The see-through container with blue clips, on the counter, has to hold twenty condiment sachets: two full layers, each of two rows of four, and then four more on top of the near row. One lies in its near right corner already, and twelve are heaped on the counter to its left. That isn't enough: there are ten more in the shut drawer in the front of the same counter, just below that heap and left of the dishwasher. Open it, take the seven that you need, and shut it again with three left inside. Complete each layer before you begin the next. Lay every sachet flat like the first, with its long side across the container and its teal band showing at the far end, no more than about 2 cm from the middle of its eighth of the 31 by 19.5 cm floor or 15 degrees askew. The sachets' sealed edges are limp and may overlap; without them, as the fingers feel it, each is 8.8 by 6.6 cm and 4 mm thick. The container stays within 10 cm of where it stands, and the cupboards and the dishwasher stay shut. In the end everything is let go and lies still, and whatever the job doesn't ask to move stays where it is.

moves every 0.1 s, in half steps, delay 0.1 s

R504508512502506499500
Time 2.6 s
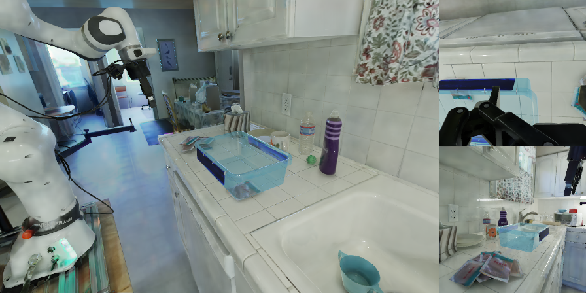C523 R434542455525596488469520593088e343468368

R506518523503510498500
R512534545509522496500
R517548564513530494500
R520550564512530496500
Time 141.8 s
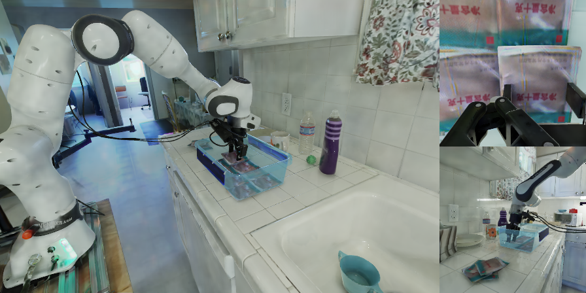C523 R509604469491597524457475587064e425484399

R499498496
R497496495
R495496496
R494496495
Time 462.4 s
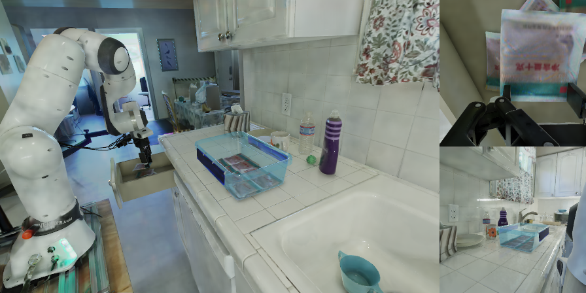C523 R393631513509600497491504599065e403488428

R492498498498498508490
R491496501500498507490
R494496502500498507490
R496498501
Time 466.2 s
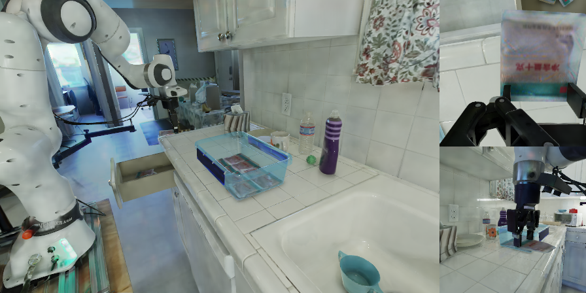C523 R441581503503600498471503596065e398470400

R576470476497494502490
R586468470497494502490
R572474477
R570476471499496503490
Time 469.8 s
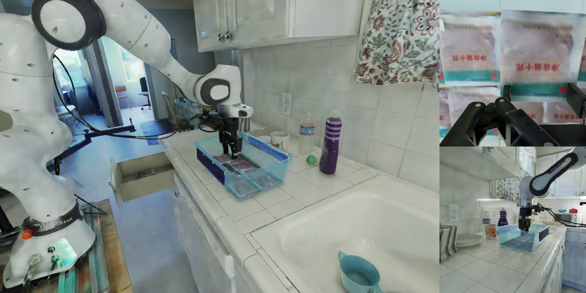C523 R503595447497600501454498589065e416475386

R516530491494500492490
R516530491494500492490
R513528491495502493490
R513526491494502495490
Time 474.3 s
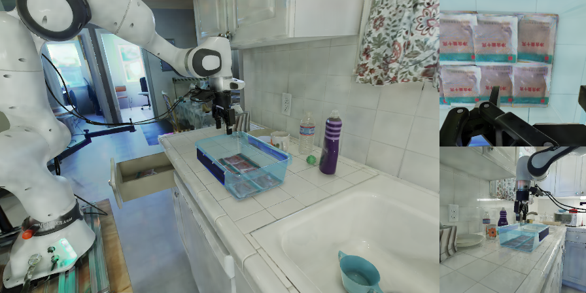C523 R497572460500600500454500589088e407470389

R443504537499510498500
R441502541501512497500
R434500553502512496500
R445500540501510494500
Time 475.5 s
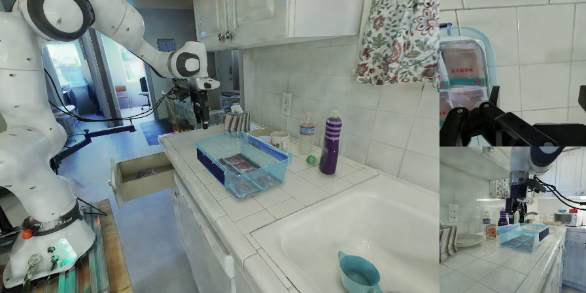C523 R473573486499600502462498593088e402470395

R444506539501510494500
R440510537503510493500
R432514542503510493500
R444512531503508493500
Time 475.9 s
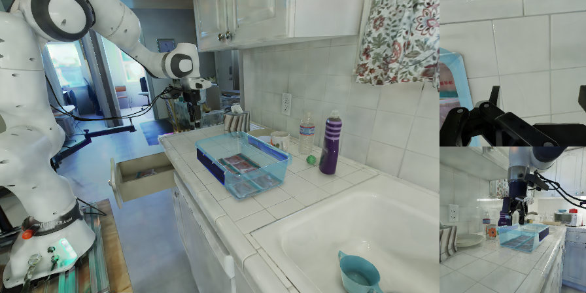C523 R464573493498600503465497594088e401470397

R439516525502510492500
R434518521502510492500
R423522522502510492500
R439516513502508492500
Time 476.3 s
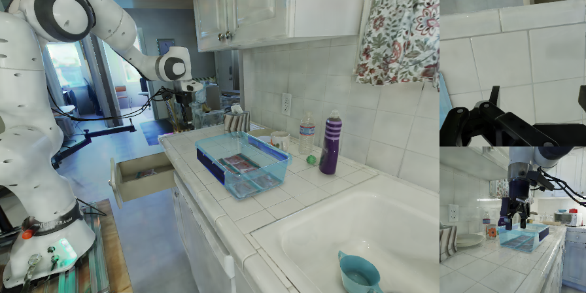C523 R454576500498600504468496595088e399470398

R435518504502510492500
R431520499502510492500
R420524497502512492500
R435518494502510492500
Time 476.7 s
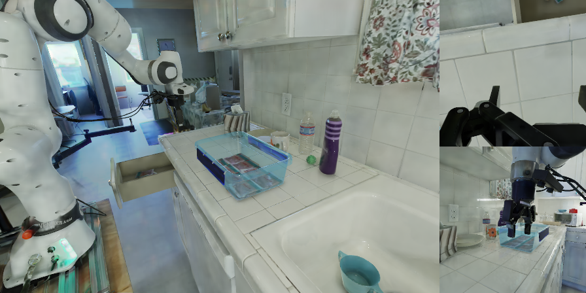C523 R443579503498600504470495595088e397469399

R430518490503510491500
R428520487504510492500
R417526485504512492500
R434520482503510493500
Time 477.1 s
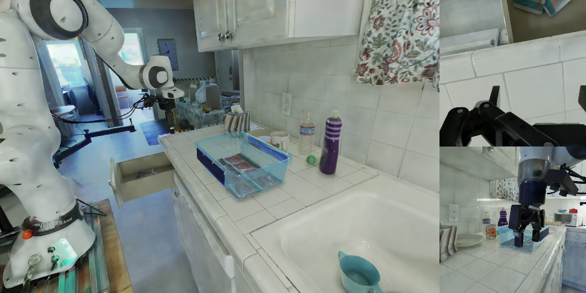C523 R432582505499600505473495596088e393468399

R431522482503510493500
R428522484504512492500
R419526485504512492500
R435520484504510492500
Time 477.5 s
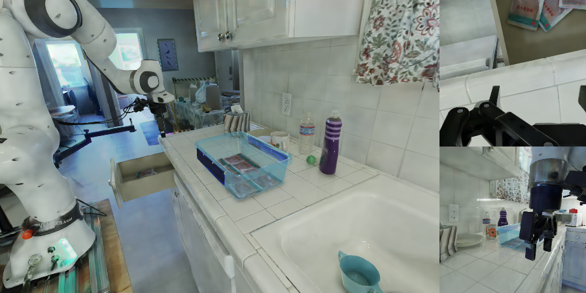C523 R421586504499600505476495597088e389467399

R433520483504510492500
R430522483505510494500
R419526485505512494500
R438520484504510495500
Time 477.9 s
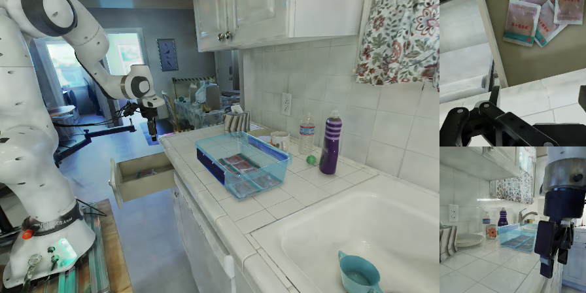C523 R410590504500600506479494597088e386466399

R439530486504510492500
R442538487504510492500
R434550489504510492500
R450542491504508492500
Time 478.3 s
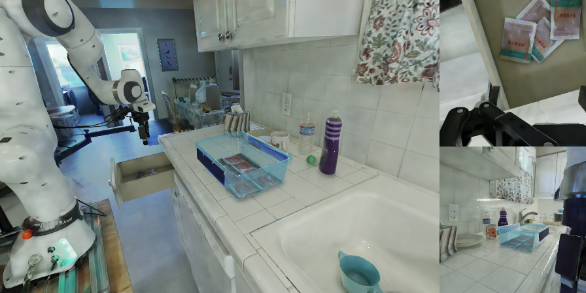C523 R399594504500600507482493598088e384466400

R459558497504508495500
R471572500505508497500
R472590505506508498500
R478578503506506501500
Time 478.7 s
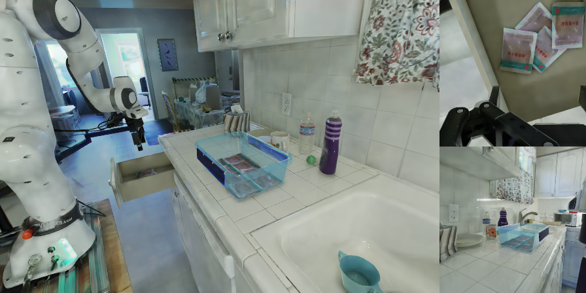C523 R393602503503600508485493599088e387468403

R479584505506506501500
R484586509506508501500
R484594511506508498500
R484574511504506499500e520536557
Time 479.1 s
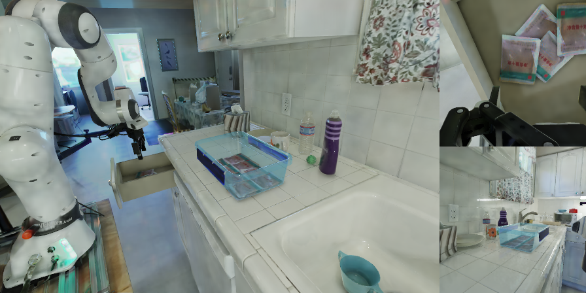C523 R391614504503600509489492599088e394473410

R481578515506506501500
R484576519506506501500
R486576519506506498500
R485572517504506499500
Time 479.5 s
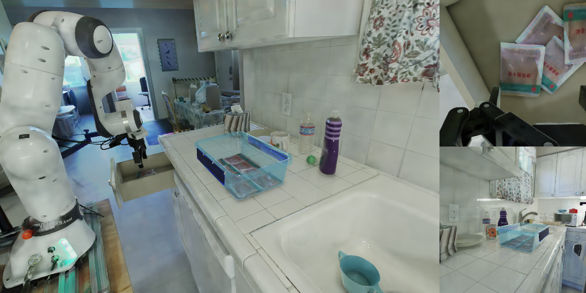C523 R390625504503600509492491599088e398478418

R487550514504504499500
R487540514506502501500
R489534512507502500500
R491530511507502500500
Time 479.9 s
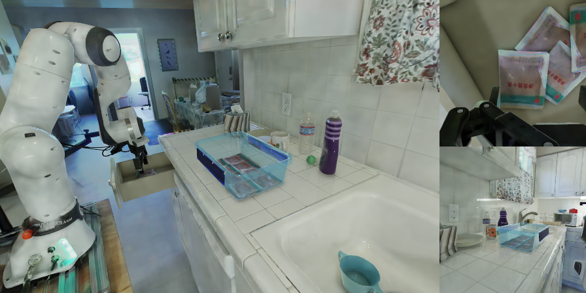C523 R389634505503600509494491599088e399483425

R488528508
R488526508
R488522508
R487522506
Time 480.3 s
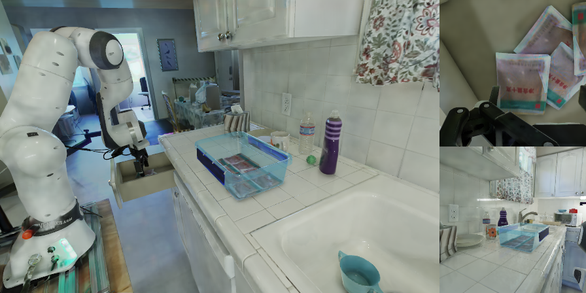C523 R389638506504599510495490599088e399486428

R487522506504502499500
R487518506
R489512505
R489506505
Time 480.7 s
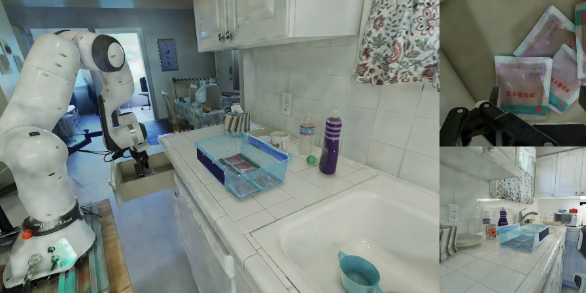C523 R388640506504599510496490599088e399488430

R491502504
R491500501
R493500500
R493500497
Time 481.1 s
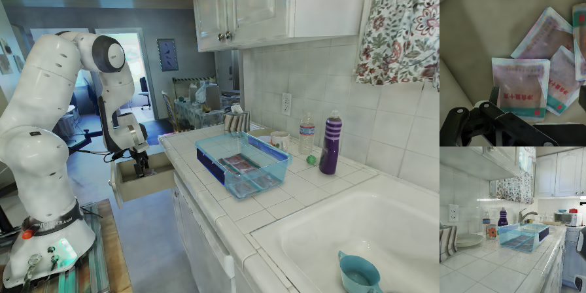C523 R388641507504599511496489599088e399488431

R495500496
R497500495
R499500496
R501500494
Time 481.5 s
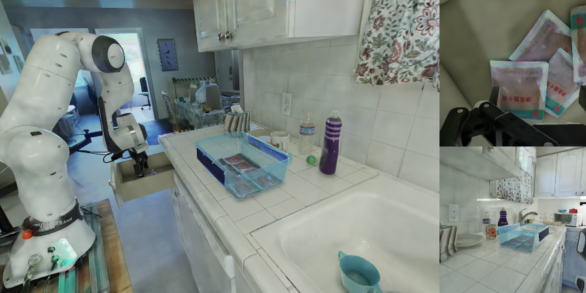C523 R387641508504599512496488599088e398489431

R501500494
R499498496
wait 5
R496514498501500504500
R491528494500500507500
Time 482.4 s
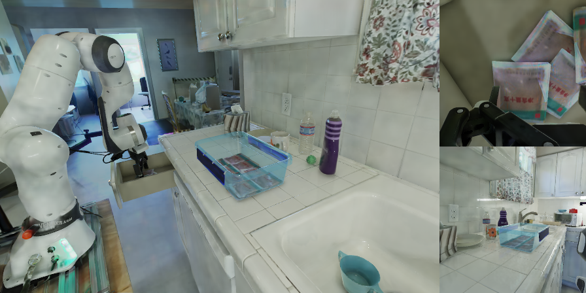C523 R387641507504599512496488599088e398489431

R493530493498500508500
R497540492497500507500
R499542496499500506500
R502540499
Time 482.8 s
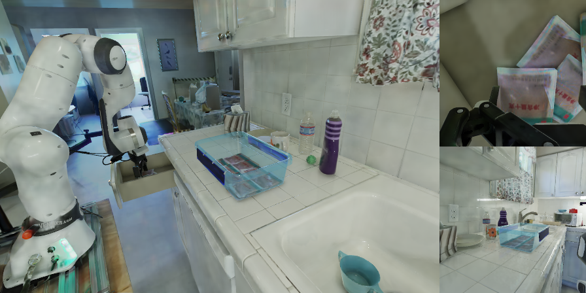C523 R386644505501599511496489599088e399490432

R504538502
R502534506
R501532509499500503500
R501530512
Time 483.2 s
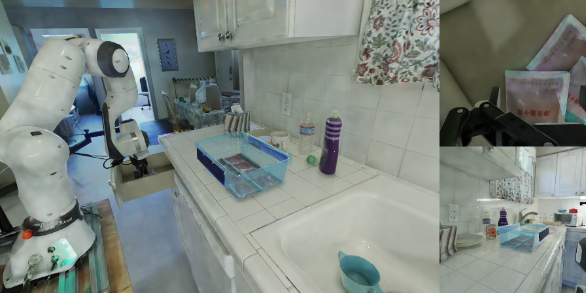C523 R386648503500599511496489599088e400493434

R502532513
R502528513
R502522513
R500518514
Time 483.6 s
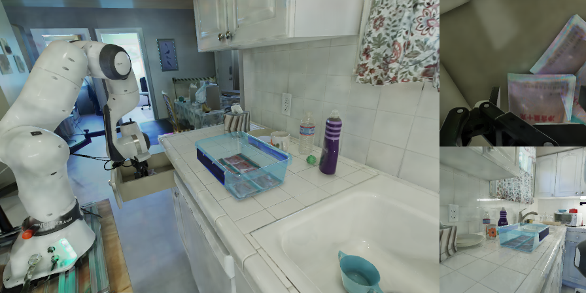C523 R386651503499599511496489599088e401494435

R500514514
R500512514
R502512513
R501512512
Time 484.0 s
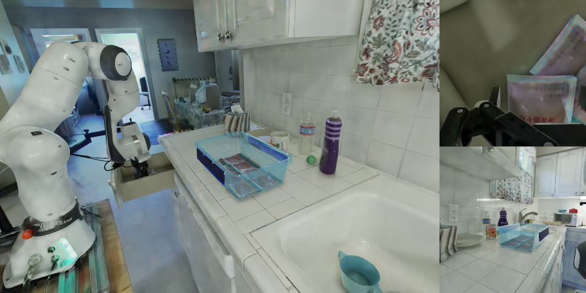C523 R386651503499599511496489599088e401495436

R501510509
R501506504
hold
hold
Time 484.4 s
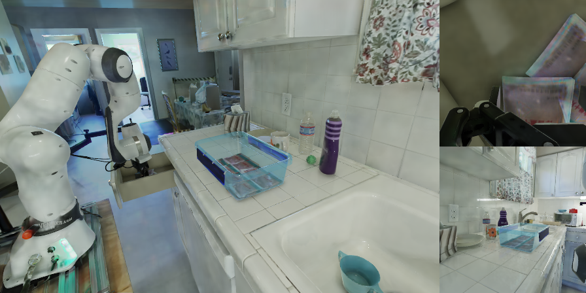C523 R386653505499599511496489599088e401497437

hold
R500496500
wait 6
R499488498
R499480498
R498456501
R497434502
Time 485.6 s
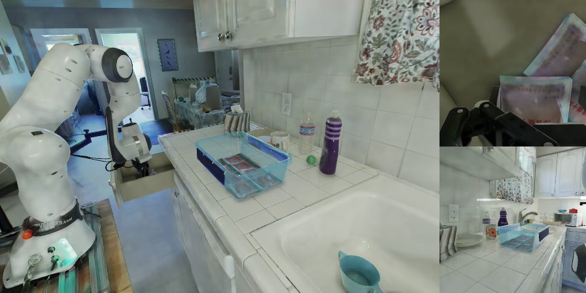C523 R386652506499599512496488599088e401496436

R497426499
R497424495
R500446486
R500468478
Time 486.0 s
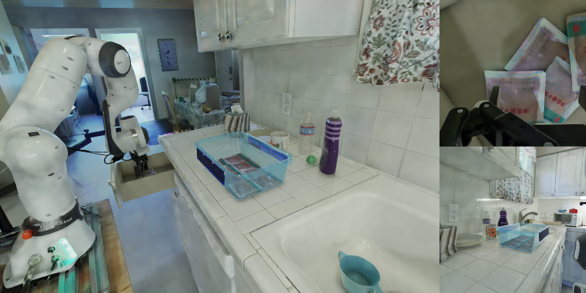C523 R385643510499599514497486599088e402492432

R502486474494498502500
R500496476494498502500
R501498477494498502500
R500496483
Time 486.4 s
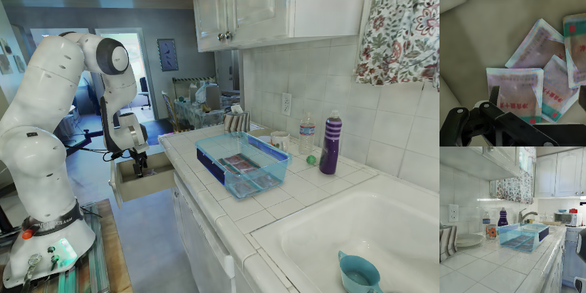C523 R385641508499599513497487599088e402489430

R500494490
R501494497
hold
hold
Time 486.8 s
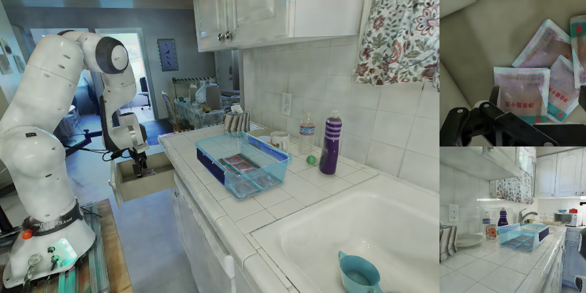C523 R385640507498599511496489599088e402489429

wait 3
R500510500
R502518499
R502536496
R502548496
R499554498
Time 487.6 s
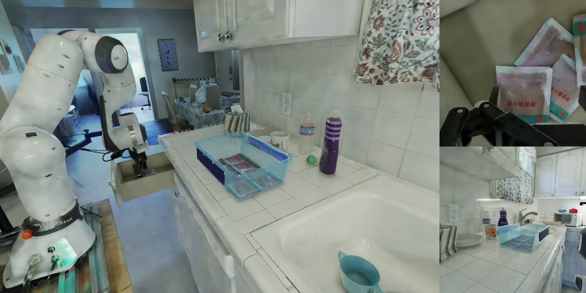C523 R386641505499599510496490599088e402489429

R496552505
R497546509506500501500
R500542514506500501500
R500538517506502501500
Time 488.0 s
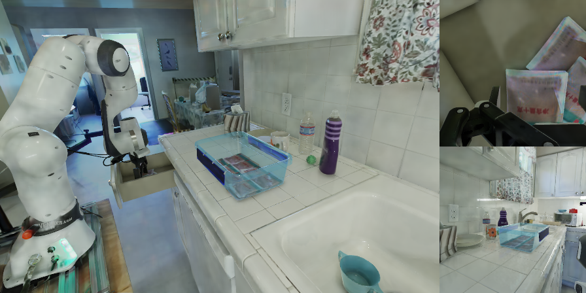C523 R386646503498600509496491599088e402491432

R500536517506502501500
R500536517507500500500
R499536516507500500500
R499530516
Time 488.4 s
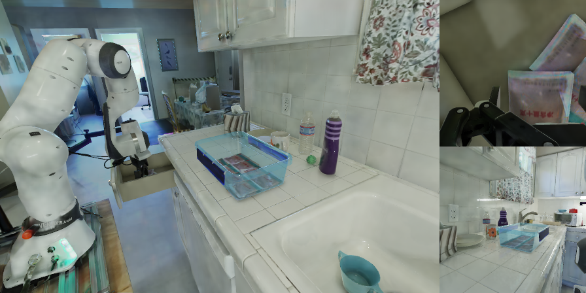C523 R387649502498600510496490599088e402493434

R497524517
R496520519
R498518518
R497518517
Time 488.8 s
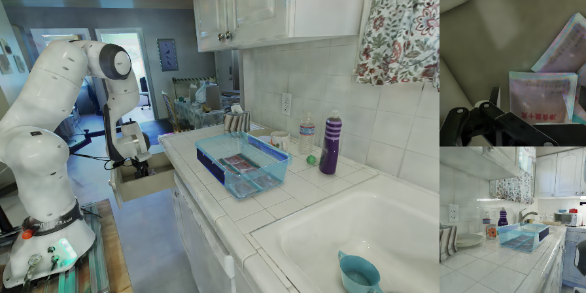C523 R387650503498599510496490599088e401494435

R497516514
R497514509
R497508507
hold
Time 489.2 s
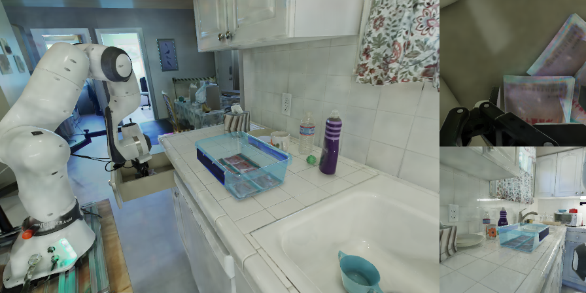C523 R386653504498599512496488599088e401496436

hold
R502496499
R501494497
R501496497
R501496497
R501496497
R501496497
R501496497
R501496497
R502494496
R502494496
R502494496
R501496494
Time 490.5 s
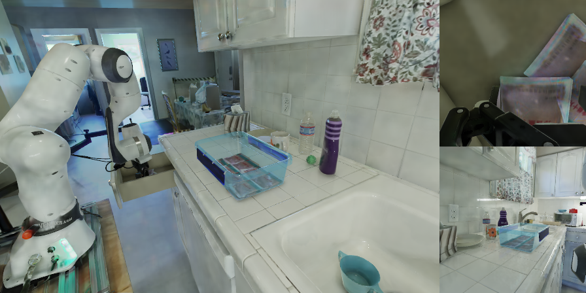C523 R386653505498599513496487599088e401497437

R500498493
R500498493
R499500496
hold
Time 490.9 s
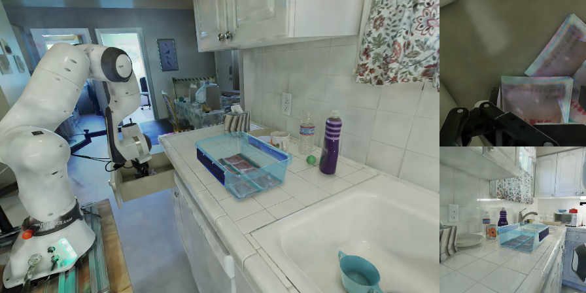C523 R386653505498599512496487599088e401496437

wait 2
R502492499
R502484499
R499460503
R495438506
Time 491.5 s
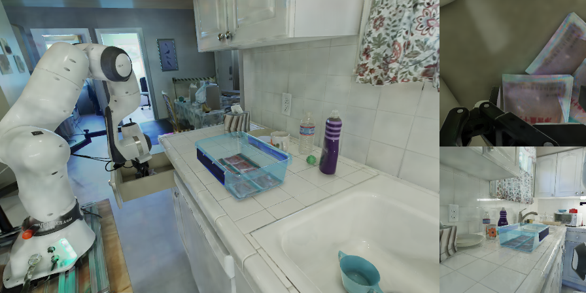C523 R387651505498599513497487599088e401495436

R492430510
R492430510
R493452505
R493474497
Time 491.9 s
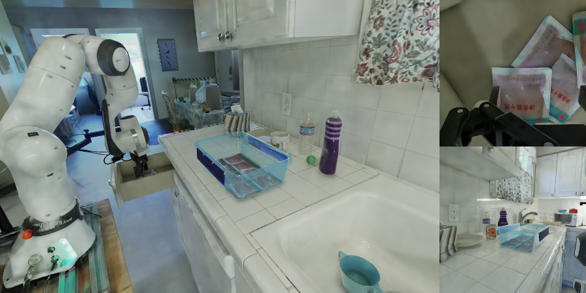C523 R386642507498599514497486599088e402490431

R495492493
R495500493
R495502496
R496500501
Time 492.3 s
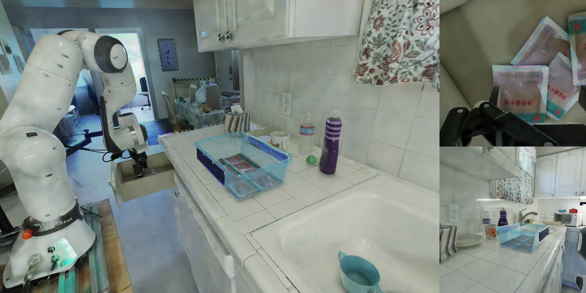C523 R386640507499599514497486599088e401488429

R496500501
hold
hold
hold
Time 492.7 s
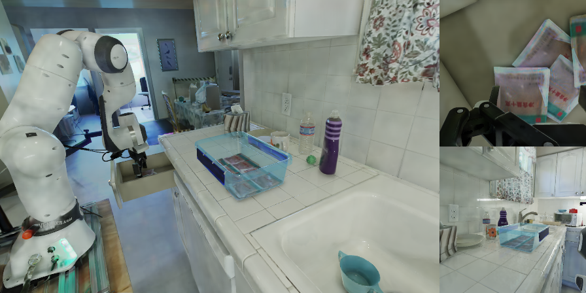C523 R385640506498599512496488599088e402488429

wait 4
R501508502
R501516502
R502534499
R502548496
R502554499
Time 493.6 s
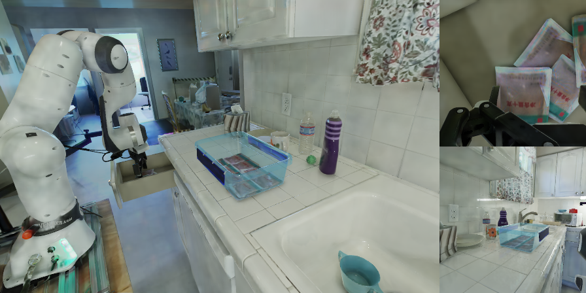C523 R386641505498599511496489599088e402489429

R498550504
R498544508
R498538511
R501534512
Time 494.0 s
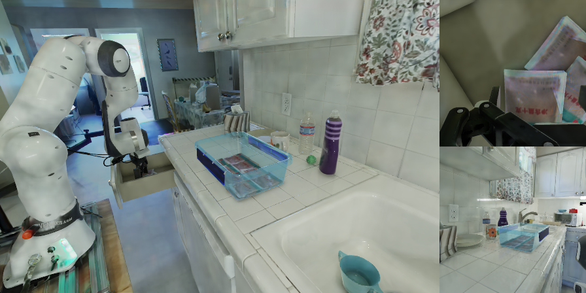C523 R386647503498599510496490599088e402492432

R501532512
R500532510
R500532510
R497526509
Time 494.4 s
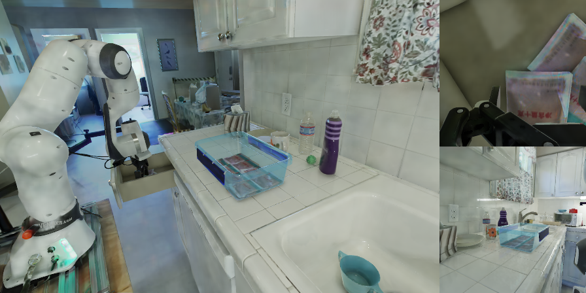C523 R387650503498599510496490599088e402494434

R497520509
R496516512
R498514511
R498512511
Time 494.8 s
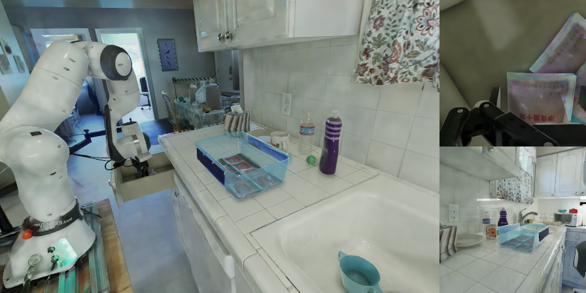C523 R387651503498599510496490599088e401495435

R497512509
R496512508
R496510505
R498506504
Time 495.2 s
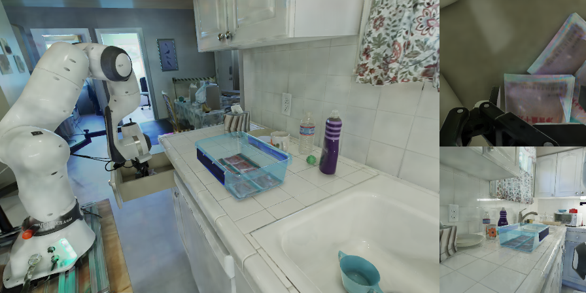C523 R386652504498599512496488599088e401496436

hold
hold
hold
hold
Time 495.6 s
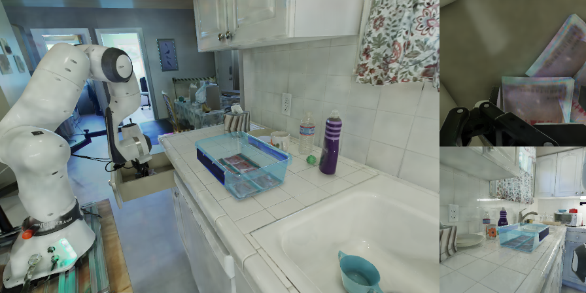C523 R386653505498599512496488599088e401497437

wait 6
R501498497504500502500
R501500497507500503500
R501502494506500501500
R500502493
R495502493500500500468
